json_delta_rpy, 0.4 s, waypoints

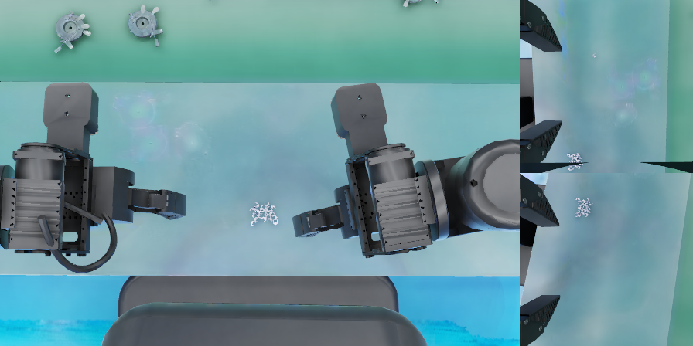R 212 -120 52, -2 7 -100, 19 -98 -7, 98. L 221 160 72, 0 -8 -100, 0 -100 8, 99. Camera 150 -6 850, 15 0 -99, 1 -100 0

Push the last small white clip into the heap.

{"right": {"position": {"x": 8.7, "y": -53.7, "z": 24.6}, "rotation": {"roll": 0.1, "pitch": -0.3, "yaw": -10.4}}, "left": {"position": {"x": -0.8, "y": -2.7, "z": 2.9}, "rotation": {"roll": -0.2, "pitch": -0.1, "yaw": 0.0}, "grip": 0.91}}
